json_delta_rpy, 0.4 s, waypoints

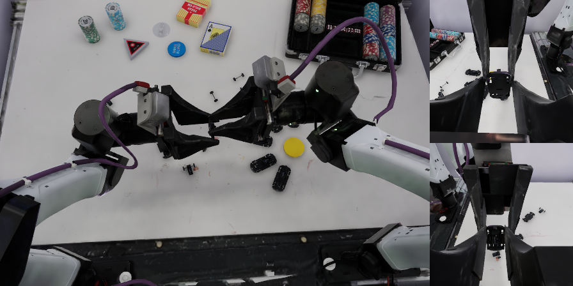R 243 10 235, -4 100 4, 100 4 0, 28. L 243 17 209, 0 -100 9, -100 0 1, 38. Camera -24 28 803, 37 -2 -93, -7 -100 0

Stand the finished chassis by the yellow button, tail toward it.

{"right": {"position": {"x": 1.1, "y": -55.9, "z": -20.4}, "rotation": {"roll": -10.4, "pitch": 3.2, "yaw": -4.9}, "grip": 0.00}, "left": {"position": {"x": -1.3, "y": 49.0, "z": 16.1}, "rotation": {"roll": 1.6, "pitch": 0.1, "yaw": 2.7}, "grip": 0.46}}
